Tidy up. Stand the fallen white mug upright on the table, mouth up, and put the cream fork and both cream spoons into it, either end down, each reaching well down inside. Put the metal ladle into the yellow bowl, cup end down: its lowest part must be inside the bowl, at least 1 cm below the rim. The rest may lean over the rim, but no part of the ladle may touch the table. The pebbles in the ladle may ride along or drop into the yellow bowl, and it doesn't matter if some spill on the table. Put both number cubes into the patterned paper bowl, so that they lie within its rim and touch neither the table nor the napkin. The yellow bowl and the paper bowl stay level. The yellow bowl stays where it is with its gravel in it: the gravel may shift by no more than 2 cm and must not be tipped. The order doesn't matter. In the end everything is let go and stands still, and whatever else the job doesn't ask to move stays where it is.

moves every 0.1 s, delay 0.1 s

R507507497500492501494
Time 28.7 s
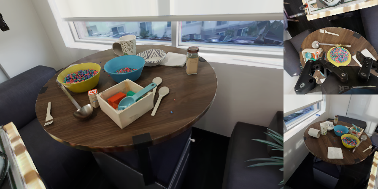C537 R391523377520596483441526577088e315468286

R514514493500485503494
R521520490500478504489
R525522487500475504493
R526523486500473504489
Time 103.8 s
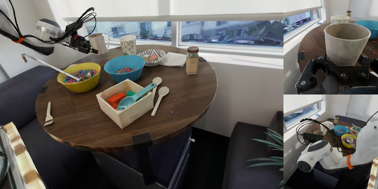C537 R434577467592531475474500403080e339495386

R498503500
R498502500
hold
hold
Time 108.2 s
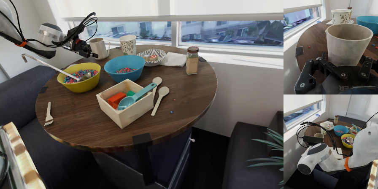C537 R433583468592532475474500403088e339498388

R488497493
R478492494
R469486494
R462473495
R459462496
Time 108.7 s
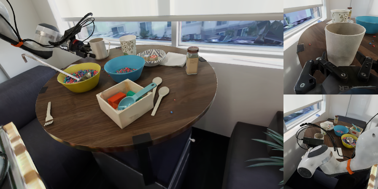C537 R428582468592531477475499403088e336497386

R462449495502503501489
R466440493502504502489
R477432483505506507473
R485429475507509510481e519445463
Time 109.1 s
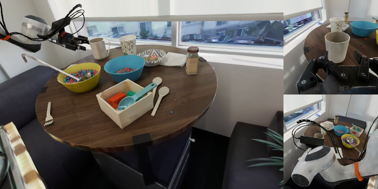C537 R417569469592532476475502403076e333490381

R491432461510511514469
R493437450512513517479
R492455443511512517476
R490471440510511516486
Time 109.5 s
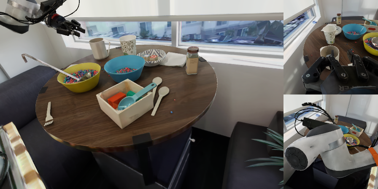C537 R415549462585544471464507407044e338476371

R488484439510510514487
R488493454507507509500
R488497454507507507500
R489498452508507507500
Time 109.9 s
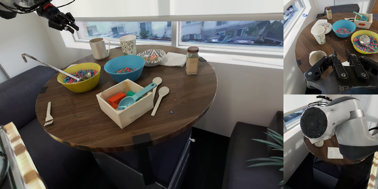C537 R413544448575558468456509411030e345464357

R489498447509509507500
R492496457507507506500
R493494456508507506500
R493493453508507507500
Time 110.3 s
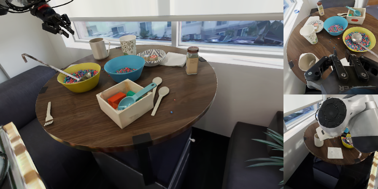C537 R411545436569565467450510414030e351458347

R492493448509508507500
R494493459508506505500
R494492457508507505500
R495491455509507505500
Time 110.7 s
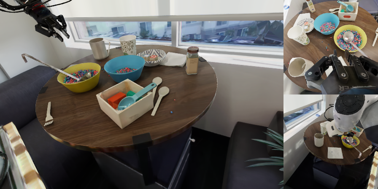C537 R409546425561572467443510418030e359454335

R496491450509508505500
R498491461508506503500
R499490459509506504500
R500489456509507504500e527505438
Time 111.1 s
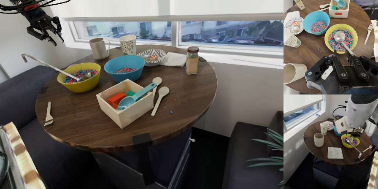C537 R406546413552579468437510423030e368453322

R500489450510508504500e526509431
R502489460508506502500
R500489458509507503500
R499489455509508504500
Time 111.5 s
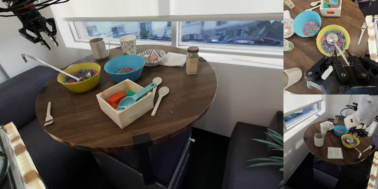C537 R405546402545584470433509426030e374455307

R499490449510509505500
R500490460508508503500
R499491457509508504500
R498492455509509505500
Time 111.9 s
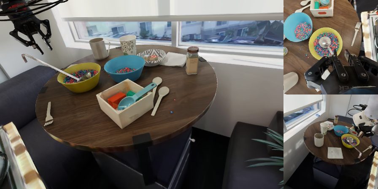C537 R404546391537589473428509431030e379459292

R497494449509510506500
R498493460508509504500
R499501460509510505500
R498509460510511506500
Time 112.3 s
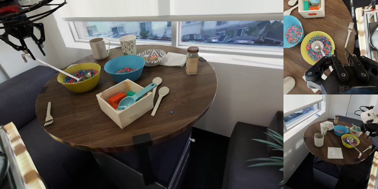C537 R403547380528593477424507436030e382467277

R498516457510512507500
R499526461511513508500
R500533468512513509500
R500536477512512508500
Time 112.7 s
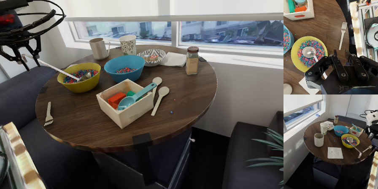C537 R401553369518596481418504443030e381476264

R503528486510509505500e486531466
R506524490509508502500
R509520493508508500500
R511518494507508500500
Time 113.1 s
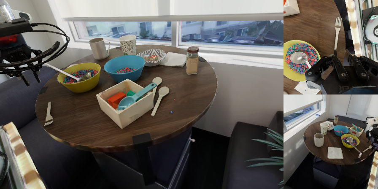C537 R398563364507599487414499448030e378485255

R512516494506507499500
R512512495505507499500
R513509496504506498500
R513507496504506497500e497514489
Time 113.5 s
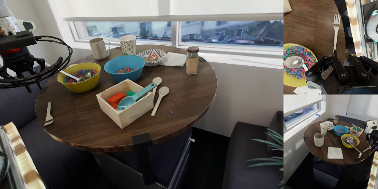C537 R397569363502600491413497451030e376488251

R514507496503506497500e497515489
R513507496503506497500
R513506497504506498500
R513503498503505497500
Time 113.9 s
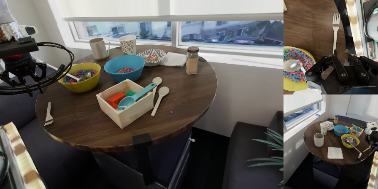C537 R397572362500600492412497452030e377490250

R514500498503505496500
R515498498502505496500
R515497498502505495500
R515497497502505495500
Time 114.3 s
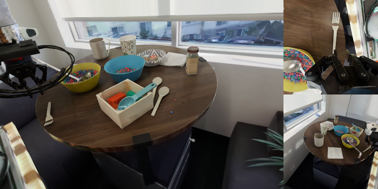C537 R397573362499600493412496453030e377491249

R515497497502505495500
R512498498502504496500
R508498498501502498500
R503499499
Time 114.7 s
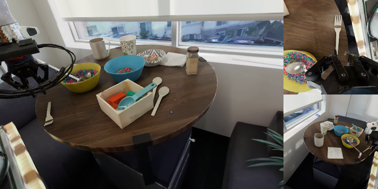C537 R400573362502600494410500456030e375492248

hold
hold
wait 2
R500511501
R500522501499501500500
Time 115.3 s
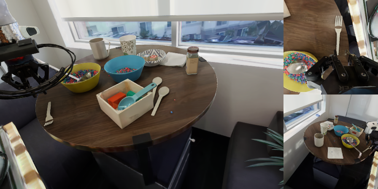C537 R401573361503600495410501456030e375493248

R499521502
R499524501
R501523501e506491508
R502520500e507493507
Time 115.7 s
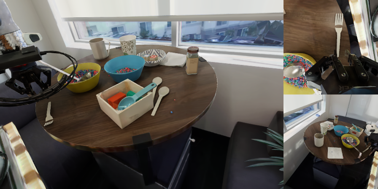C537 R400578362503600496410501457030e375492248

R501519500
R500516502
R500515502
R501514502
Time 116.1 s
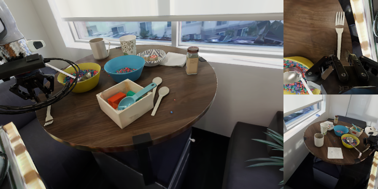C537 R400584361503600496410501457030e376492249

R501511501
R501509501e510497506
R501509501e511499505
R501508502
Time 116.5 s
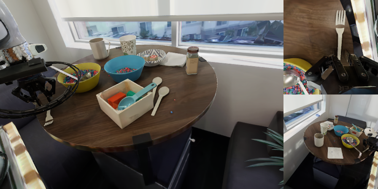C537 R400586361503600495410501457030e377491250

R501508502
R501506502
R501506502
R501505501e507498504
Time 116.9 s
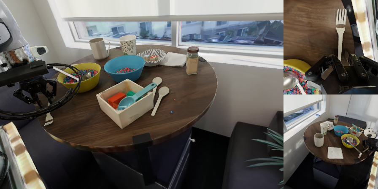C537 R400588362503600495410501457030e379492250

R501504501e506498504
R501504501
R501504501
R501504501499500500470
R501504501499500500470
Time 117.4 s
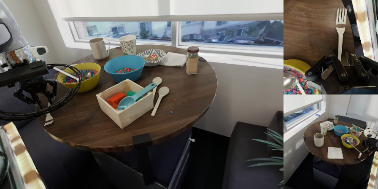C537 R400588362503600495410501457028e379492250

R500501500499500500474e504499502
R500500500500500500484
R500500500500500500492
R500500500500500500492
